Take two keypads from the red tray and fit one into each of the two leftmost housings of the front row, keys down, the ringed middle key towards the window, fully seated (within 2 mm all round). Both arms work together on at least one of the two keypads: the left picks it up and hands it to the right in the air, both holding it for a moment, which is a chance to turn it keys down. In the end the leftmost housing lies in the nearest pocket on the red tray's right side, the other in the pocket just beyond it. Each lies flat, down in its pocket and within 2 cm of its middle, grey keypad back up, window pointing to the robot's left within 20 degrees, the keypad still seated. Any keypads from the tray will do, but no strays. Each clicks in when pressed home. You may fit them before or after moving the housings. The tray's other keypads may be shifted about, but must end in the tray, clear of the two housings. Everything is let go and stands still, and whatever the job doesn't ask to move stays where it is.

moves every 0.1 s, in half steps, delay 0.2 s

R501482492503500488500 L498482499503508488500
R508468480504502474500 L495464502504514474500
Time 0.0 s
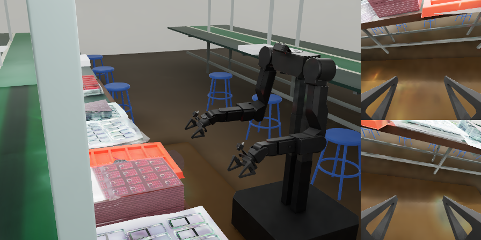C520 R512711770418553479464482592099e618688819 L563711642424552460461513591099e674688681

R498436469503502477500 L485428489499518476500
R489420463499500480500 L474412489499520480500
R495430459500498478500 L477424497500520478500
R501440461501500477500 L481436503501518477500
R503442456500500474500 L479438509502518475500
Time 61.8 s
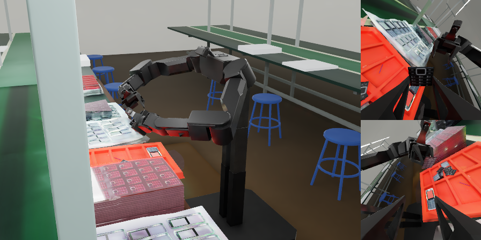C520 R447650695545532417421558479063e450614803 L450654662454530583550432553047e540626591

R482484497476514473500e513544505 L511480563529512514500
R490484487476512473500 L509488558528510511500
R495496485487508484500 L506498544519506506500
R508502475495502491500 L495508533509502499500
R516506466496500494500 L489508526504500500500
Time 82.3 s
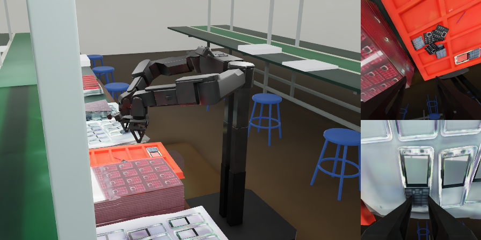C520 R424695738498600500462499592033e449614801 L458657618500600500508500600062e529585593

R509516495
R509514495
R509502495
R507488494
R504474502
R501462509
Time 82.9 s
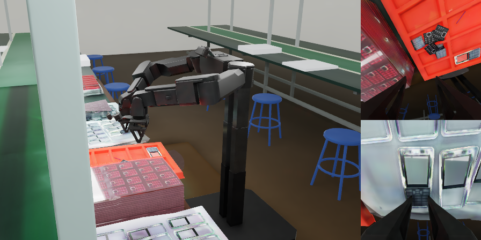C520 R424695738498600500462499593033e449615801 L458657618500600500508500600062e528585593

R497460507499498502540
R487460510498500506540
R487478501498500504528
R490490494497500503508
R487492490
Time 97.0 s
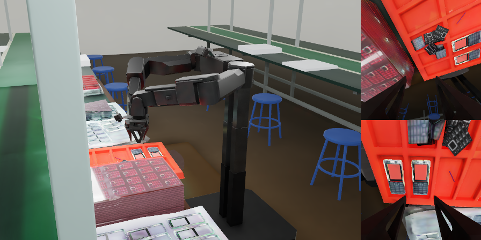C520 R447682676501600498406500467060e442600747 L458657618500600500508500600062e528585593

R492488503
R495488502
R496490498
R498494499
hold
hold
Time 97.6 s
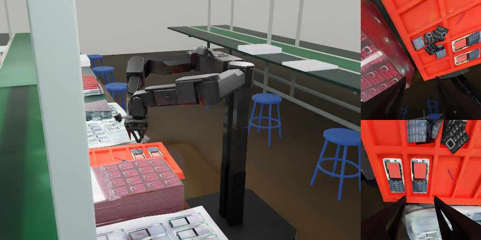C520 R446681676500600498405500468060e442599748 L458657618500600500508500600062e528585593

hold
hold
hold
hold
hold
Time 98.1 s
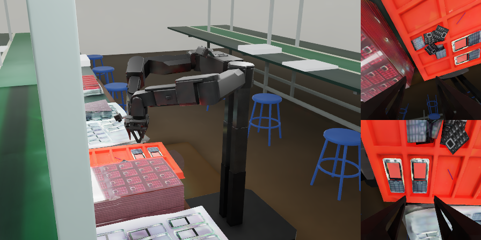C520 R446681676500600498405500468060e442599748 L458657618500600500508500600062e528585593

hold
hold
hold
hold
hold
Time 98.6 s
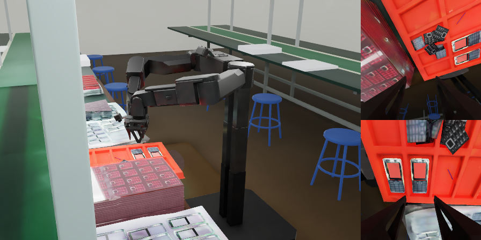C520 R446681676500600498405500468060e442599748 L458657618500600500508500600062e528585593

hold
hold
hold
hold
hold
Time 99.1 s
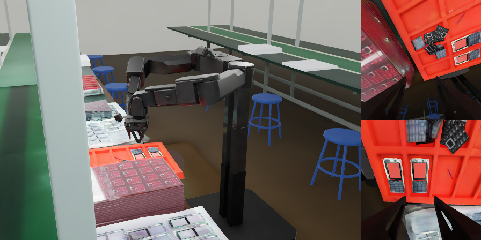C520 R446681676500600498405500468060e442599748 L458657618500600500508500600062e528585593

done
